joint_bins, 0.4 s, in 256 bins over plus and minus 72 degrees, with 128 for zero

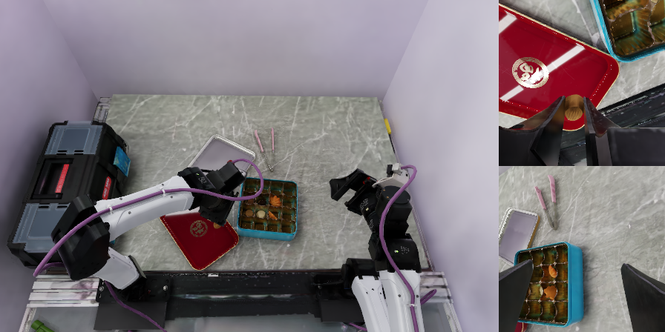R joints -2 23 33 -32 -5 30, 221 -280 216, 92 6 -38, -14 -86 -49, 89. L joints -53 87 63 -50 -5 -25, 173 70 110, 23 -18 -96, -46 -89 6, 20. Camera -172 13 979, 52 -3 -86, -1 -100 3

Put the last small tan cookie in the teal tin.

128 128 128 128 128 128 255 120 162 167 117 128 101 0
